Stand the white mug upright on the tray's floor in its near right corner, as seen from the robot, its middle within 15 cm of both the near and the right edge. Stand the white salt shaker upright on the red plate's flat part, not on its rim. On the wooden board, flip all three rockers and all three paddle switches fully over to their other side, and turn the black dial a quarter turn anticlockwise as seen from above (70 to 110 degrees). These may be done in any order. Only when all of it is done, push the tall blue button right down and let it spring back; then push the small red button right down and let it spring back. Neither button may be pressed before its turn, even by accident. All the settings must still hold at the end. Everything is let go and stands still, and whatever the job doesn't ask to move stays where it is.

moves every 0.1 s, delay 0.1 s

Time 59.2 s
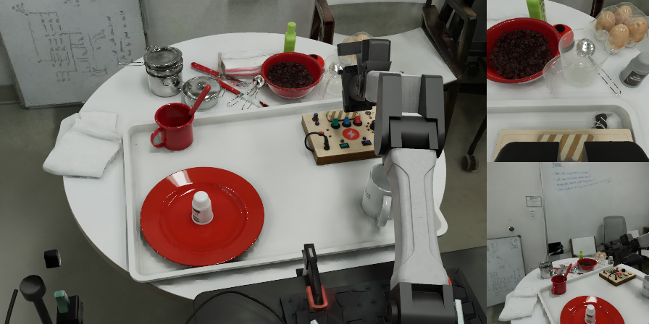C547 R562717501489565575599498516000

R501474505503500500500
R501474505503500500500
R501475505503500500500
R501477505503500500500
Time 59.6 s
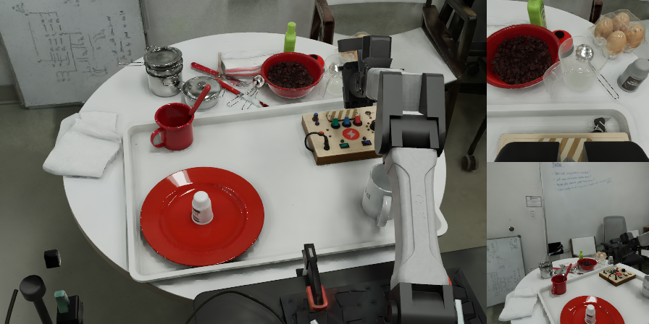C547 R562714501489564576599498516000

R501485503
R501496500
R501506498
R501509497
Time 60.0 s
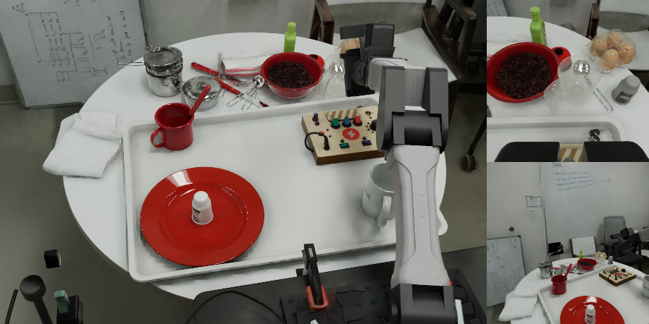C547 R562707503489561579599497516000

R501509497
R501508498
R501508498
R501507498
R500507499
R500507499
R500507499
R502507498499503500514
R503508497499506500506
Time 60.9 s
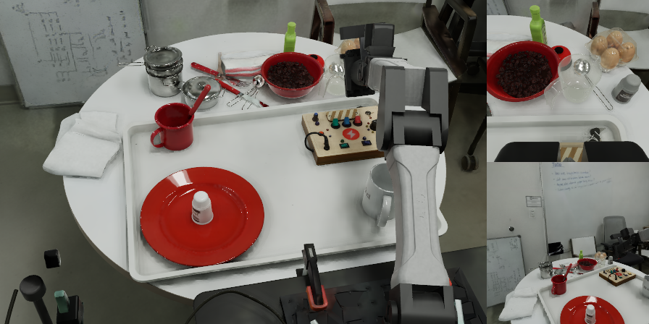C547 R562707503489561578599497516000

R506510494500512500508
R508511492501517500500
R508510490501522500512
R509498494504525499500
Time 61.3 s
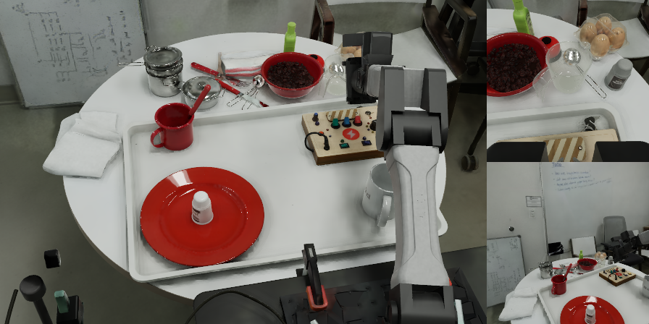C547 R564714500498564577600498505009

R510484501508527499510
R512478503510529498505
R514476502510530499510
R515476501510530499506
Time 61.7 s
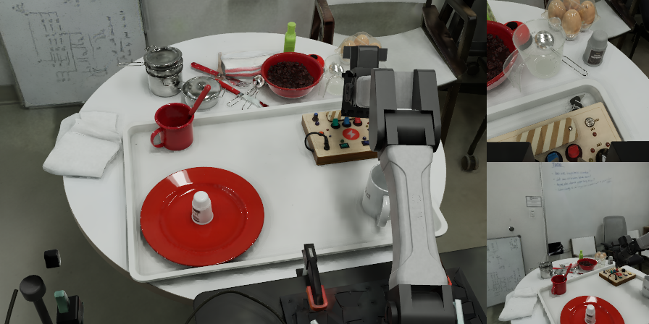C547 R566719496518565574598495480021

R516478499510530499510
R515481496509530499505
R515484495508530499510
R514489493507530499506
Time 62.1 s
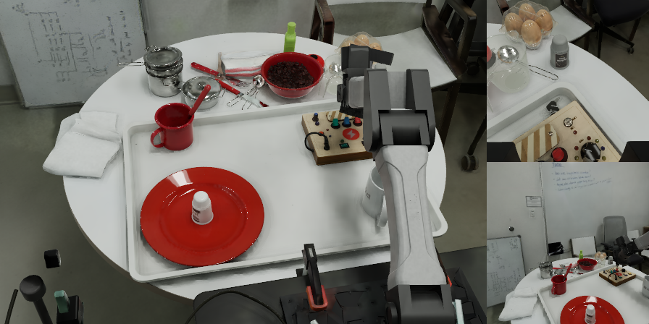C547 R570717495540561569588495454033

R514494494505529499510
R515504493504529499505
R516520490501524499506
R517533485497519499500
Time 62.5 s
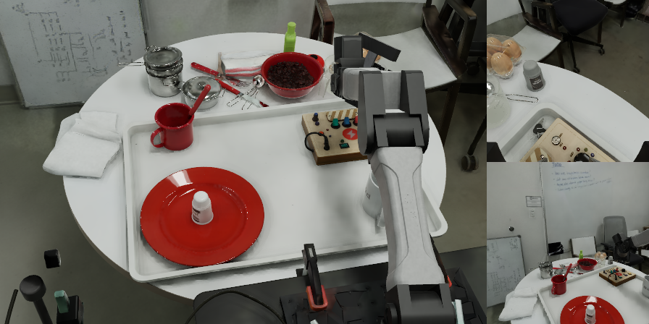C547 R574711497558554561573500431044

R512532484495513499500
R510528488495508499500
R508520494497504499500
R507514500
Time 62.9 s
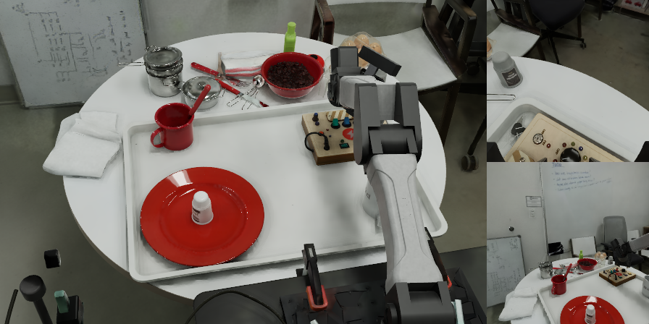C547 R577720494565556552564498423045

R506511501
R507512500
R508514498
R508515498
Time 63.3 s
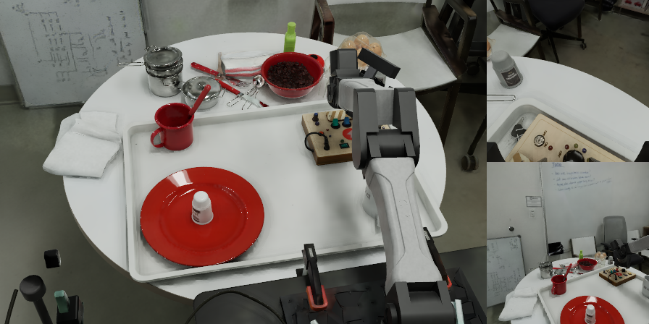C547 R577722495565555552563498423045

R509516498
R507514498
R506511497
R505509496
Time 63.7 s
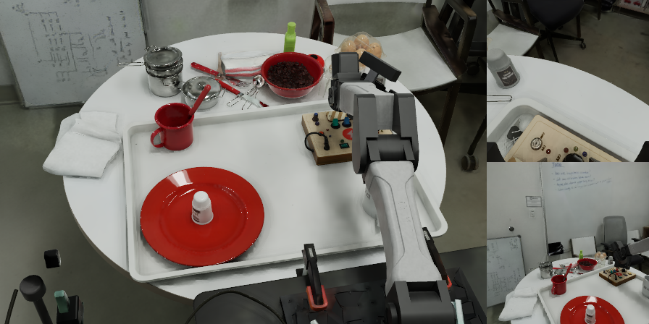C547 R578724496566555552563499422045

R504507497
R504507497
R504507497
R504507497
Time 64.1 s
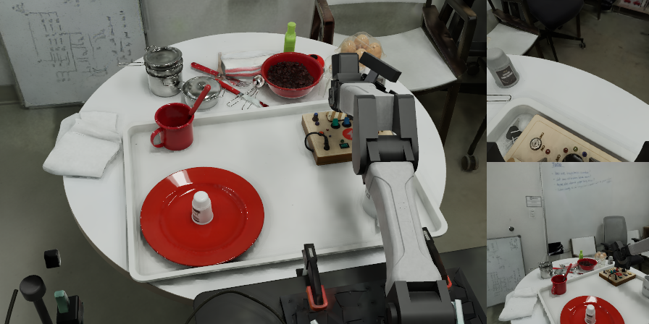C547 R579725496566555552563498422045

R503505497
R502503498
hold
hold
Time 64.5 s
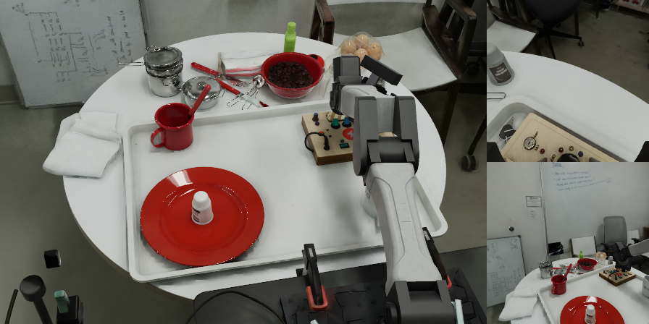C547 R579726495566555551562497422045

hold
R500499500500500500471
R500499500500500500471
R500499500500500500483
R500499500500500500493
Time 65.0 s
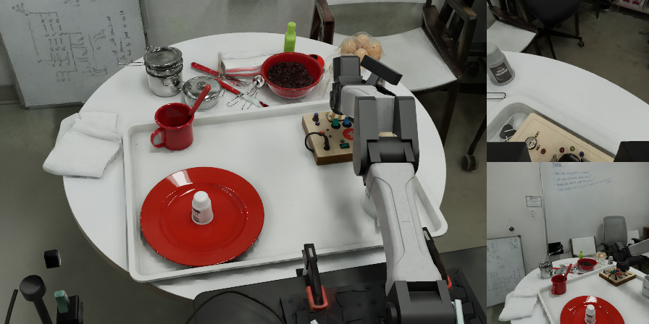C547 R579726495566555551563497422023

R500499500500500500493
R500500500500500500493
R500499500500492500490
R499499500500484500490
R499499500500477501490
R499498503499473501504
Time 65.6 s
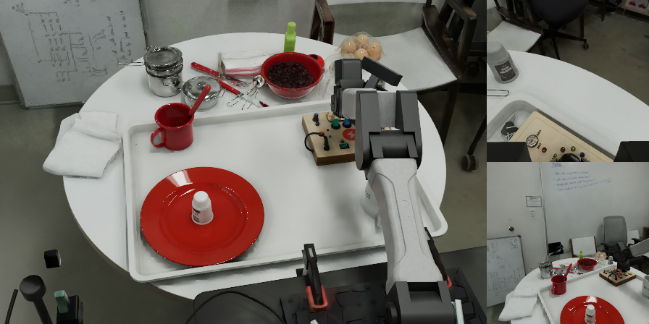C547 R579726494563554556568497427023

R499498504499471501500
R498498504499470501500
R498498504500469501490
R498498504500469501490
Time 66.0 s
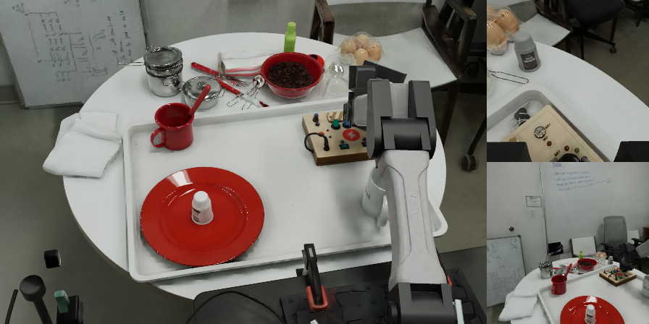C547 R579726494546556569584497446023

R497498503500469501490
R497498502500469501504
R496498501500469501500
R496498500500469502500
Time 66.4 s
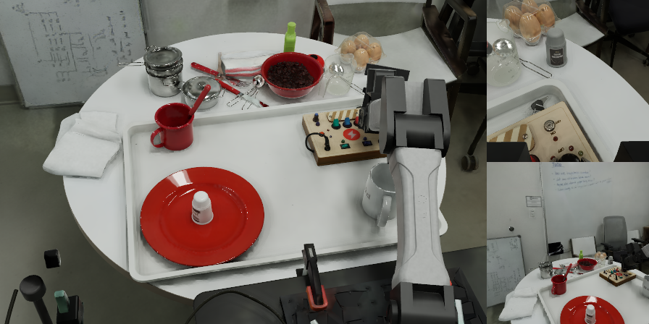C547 R579726495524556579596498472023

R496498499500470502490
R496498498500470502490
R496498498500470502490
R496498498500470502504
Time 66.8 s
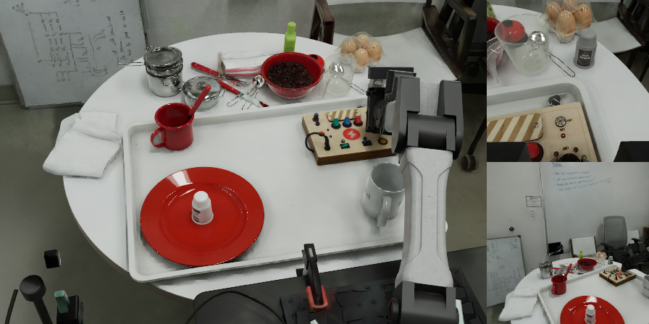C547 R579726495500556583600499501023

R496498499500470502500
R496498500501471502500
R496498500501471502490
R496498499501471502490
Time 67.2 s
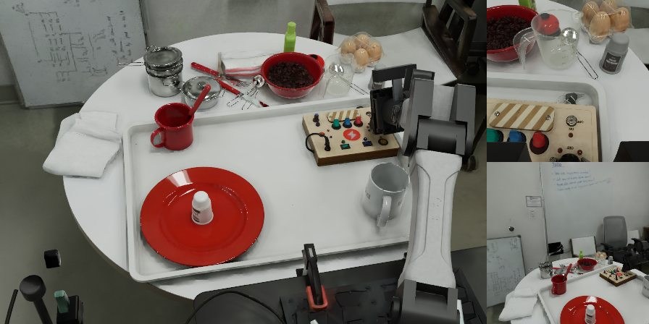C547 R578726495476557579596500529023

R496498498501470502490
R496498497500470502504
R496498496500479502500
R497498494500487501500
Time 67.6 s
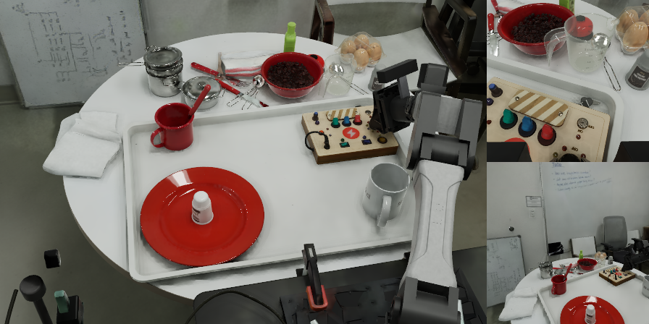C547 R578726496457556571586501551023

R498498494500494501490
R498498496500496501490
R498498497499498501504
R498498498
